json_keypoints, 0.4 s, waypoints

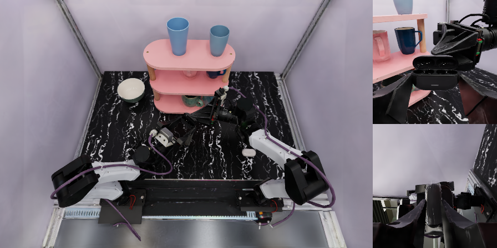R 260 -9 300, 27 96 0, 7 -2 -100, 23. L 232 22 286, 68 -62 39, -67 -74 -3, 68. Camera -167 14 973, 50 1 -87, 1 -100 -1
{"right": {"points": [227.7, -124.2, 300.3, 258.4, -8.2, 321.6, 261.5, -9.1, 279.1]}, "left": {"points": [150.7, 96.9, 238.8, 202.4, -10.7, 284.6, 261.2, 55.0, 287.5]}}

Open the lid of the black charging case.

{"right": {"points": [229.8, -125.5, 284.8, 261.3, -12.1, 315.1, 258.4, -7.6, 277.3]}, "left": {"points": [150.2, 96.7, 238.5, 214.1, 3.1, 284.7, 246.6, 38.3, 286.2]}}
